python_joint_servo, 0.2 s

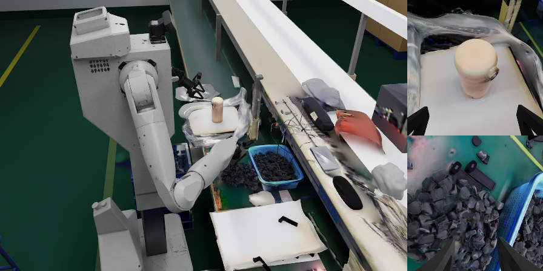R joints -10 -43 43 111 36 -13 53, 453 -81 122, 30 46 -84, 82 33 47, 44. L joints -39 32 31 -118 22 33 34, 397 466 228, 75 -27 -60, -34 -94 -1, 88. Torso joints -186. Base. Head -5 64. Camera -67 -1538 1329, 19 80 -56, 97 -23 0
right.servo_j([-0.170, -0.756, 0.751, 1.939, 0.620, -0.229, 0.926])
right.gripper.move(0.044)
left.servo_j([-0.678, 0.556, 0.542, -2.054, 0.383, 0.567, 0.600])
left.gripper.move(0.088)
torso.move(-0.186)
base.move(0.000, 0.000, 0.000)
head.move(-0.091, 1.124)

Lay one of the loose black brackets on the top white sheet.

right.servo_j([-0.235, -0.735, 0.813, 1.914, 0.657, -0.174, 1.001])
right.gripper.move(0.040)
left.servo_j([-0.677, 0.553, 0.542, -2.054, 0.383, 0.567, 0.600])
left.gripper.move(0.090)
